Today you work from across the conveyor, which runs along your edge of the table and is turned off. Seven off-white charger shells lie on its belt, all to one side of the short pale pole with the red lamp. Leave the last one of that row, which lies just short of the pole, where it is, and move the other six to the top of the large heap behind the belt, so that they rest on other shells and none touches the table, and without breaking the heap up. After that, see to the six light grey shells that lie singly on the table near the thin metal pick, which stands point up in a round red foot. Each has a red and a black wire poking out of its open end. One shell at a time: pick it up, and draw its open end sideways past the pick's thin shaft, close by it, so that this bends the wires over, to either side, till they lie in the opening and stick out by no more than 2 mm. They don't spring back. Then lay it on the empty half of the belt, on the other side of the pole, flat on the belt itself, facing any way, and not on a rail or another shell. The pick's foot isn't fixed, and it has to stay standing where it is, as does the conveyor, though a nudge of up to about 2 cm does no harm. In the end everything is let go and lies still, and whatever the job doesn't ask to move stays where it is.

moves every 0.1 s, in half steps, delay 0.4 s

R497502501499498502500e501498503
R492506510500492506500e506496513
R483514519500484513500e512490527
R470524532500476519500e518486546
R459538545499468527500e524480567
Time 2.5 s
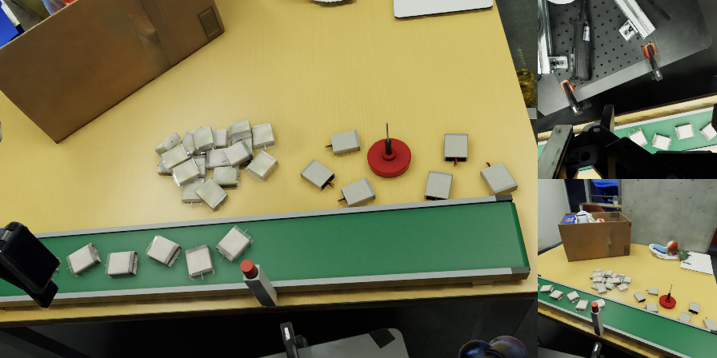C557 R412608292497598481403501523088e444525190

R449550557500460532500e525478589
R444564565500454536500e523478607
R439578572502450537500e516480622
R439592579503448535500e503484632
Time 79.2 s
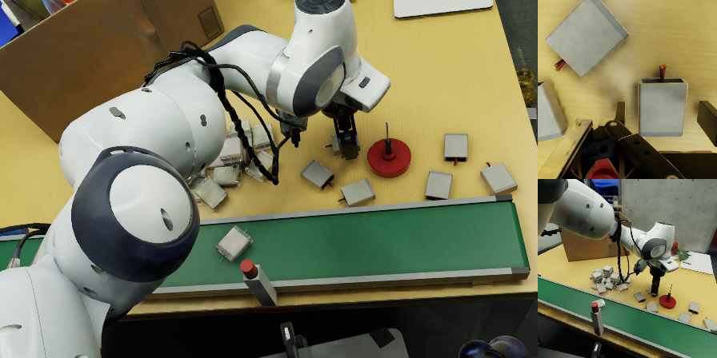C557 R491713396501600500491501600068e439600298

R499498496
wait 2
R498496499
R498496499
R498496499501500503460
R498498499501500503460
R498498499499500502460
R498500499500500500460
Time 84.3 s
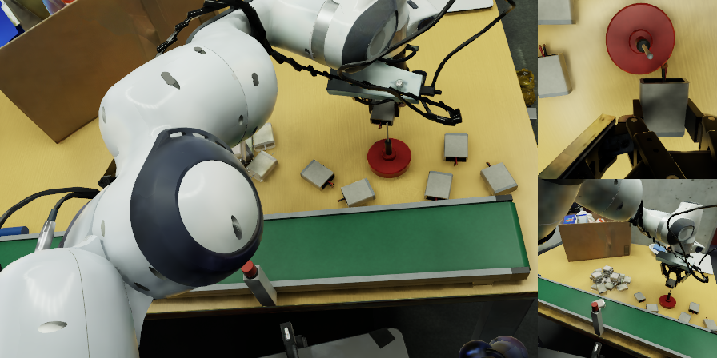C557 R509695399500600500405500531041e454593298

hold
R496500488500504500490
R496500475500508500490
R500500470500508500490
R502498469502506501490
R510494476
R515494482
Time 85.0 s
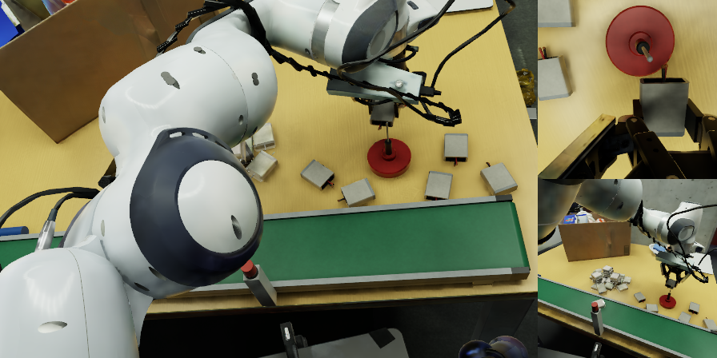C557 R509695398500600499405501532041e453592298

R518494485
R522494486
R518496485506498502490
R517496482505496504490
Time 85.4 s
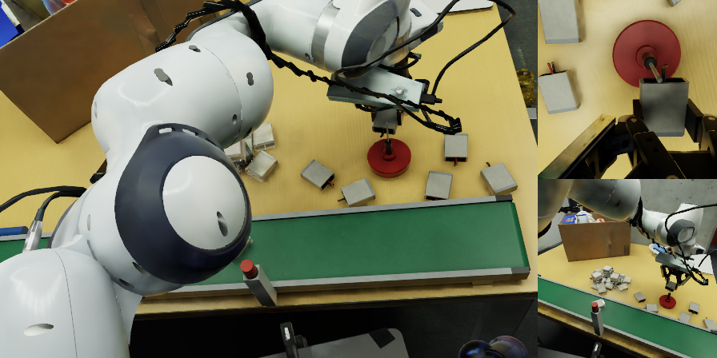C557 R510695394501600498406502535041e452590298

R511496487505496504490
R506496494507496504490
R503496499508496503490
R500496500508494503490
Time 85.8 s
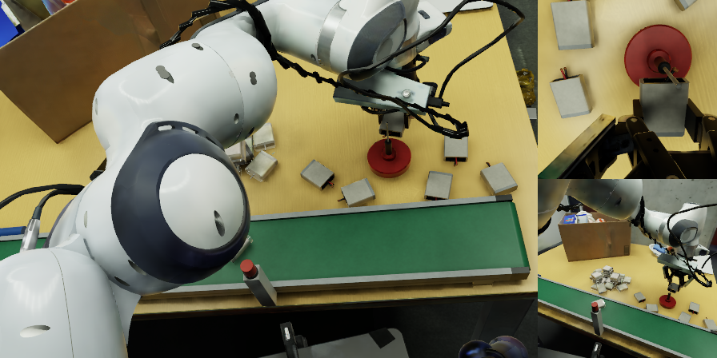C557 R513695392501600497407502536041e452589297

R500498500508494503490
R497498501507494504490
R494498500505496504490
R491498501
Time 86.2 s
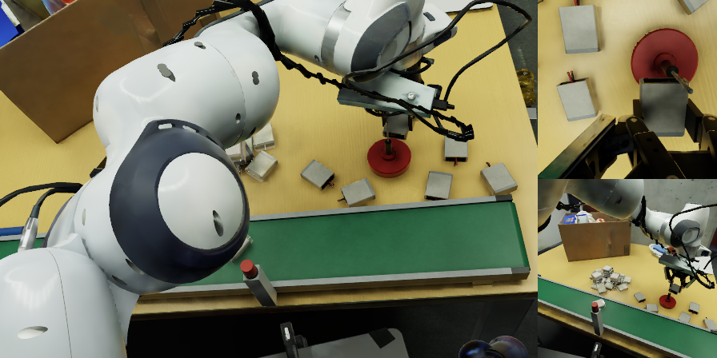C557 R514695391501600497407502536041e452588297

R491500501
R493500502
hold
hold
